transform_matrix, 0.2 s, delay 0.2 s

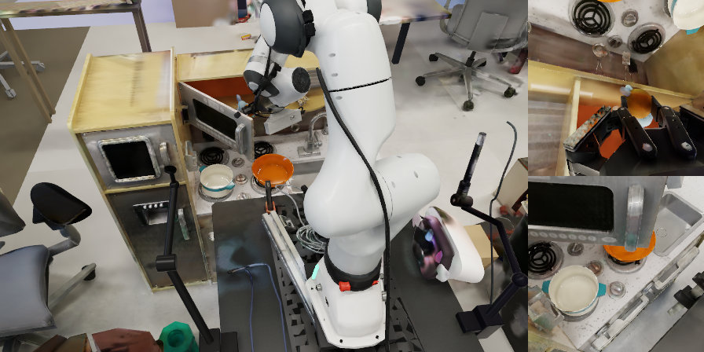R 647 177 354, 58 39 -71, -52 85 4, 37. Camera -404 236 1169, 67 -7 -74, -10 -99 0
matrix: -0.625 -0.519 0.583 0.647 -0.347 0.854 0.388 0.177 -0.699 0.040 -0.714 0.354; gripper: 0.037

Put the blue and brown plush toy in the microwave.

matrix: -0.567 -0.441 0.695 0.699 -0.269 0.897 0.350 0.207 -0.778 0.012 -0.628 0.349; gripper: 0.020
